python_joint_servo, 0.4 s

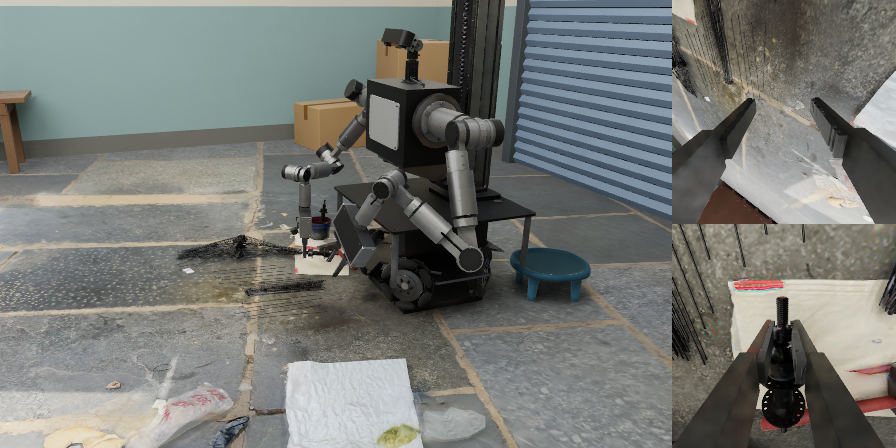R joints 118 -61 -131 -95 39 97 53, 262 -306 63, 2 -1 -100, -26 -96 0, 13. L joints -92 -67 120 -139 -34 94 125, 345 241 255, 26 -48 -84, -1 87 -50, 46. Camera 862 1675 937, -32 -88 -34, -94 34 0
right.servo_j([2.062, -1.059, -2.285, -1.656, 0.680, 1.696, 0.926])
right.gripper.move(0.013)
left.servo_j([-1.599, -1.173, 2.090, -2.431, -0.586, 1.642, 2.188])
left.gripper.move(0.046)

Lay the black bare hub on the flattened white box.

right.servo_j([2.026, -1.040, -2.313, -1.565, 0.670, 1.577, 0.884])
right.gripper.move(0.000)
left.servo_j([-1.596, -1.174, 2.093, -2.434, -0.584, 1.642, 2.187])
left.gripper.move(0.047)
